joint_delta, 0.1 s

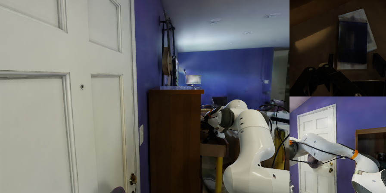R joints -80 49 7 -74 34 133 95, 756 300 -482, 12 54 -83, 98 -20 1, 68. Camera -619 115 106, 87 47 -13, 47 -88 -3

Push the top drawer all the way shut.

R492482501491501482496504
